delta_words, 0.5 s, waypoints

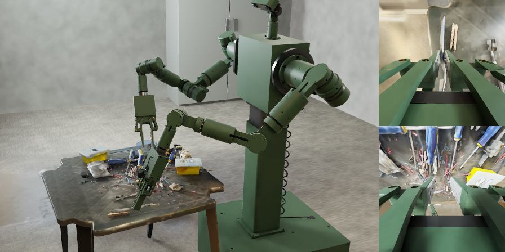R -183 740 1802, 11 86 -50, 98 0 21, 33. L -188 813 1400, -40 90 -15, -34 0 94, 10. Camera 860, 0 34 94, 100 0 0

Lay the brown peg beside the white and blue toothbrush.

R left 56 down 46 away 6 tipnear 8 cw 11 tipright 1 open 1 L away 1 close 5
